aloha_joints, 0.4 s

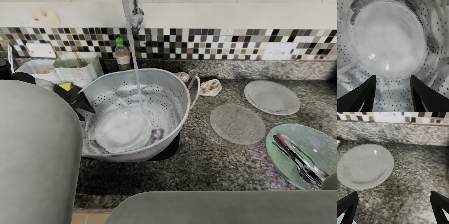R joints 36 58 80 -121 59 56 -38, 421 -520 216, 88 8 -47, 9 -100 0, 89. L joints -28 77 -24 -91 -42 -68 -30, 459 335 92, 17 -43 -89, -33 82 -46, 43. Torso joints 707. Base. Camera 63 57 509, 70 0 -72, -1 -100 0
[-0.497, 1.338, -0.413, -1.594, -0.734, -1.194, -0.521, 0.48, 0.635, 1.004, 1.395, -2.114, 1.029, 0.971, -0.660, 0.99, 0.707, 0.000, 0.000, 0.000]

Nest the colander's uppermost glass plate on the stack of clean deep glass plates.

[-0.477, 1.352, -0.434, -1.639, -0.767, -1.157, -0.539, 0.49, 0.635, 1.004, 1.395, -2.114, 1.029, 0.971, -0.660, 0.99, 0.707, 0.000, 0.000, 0.000]
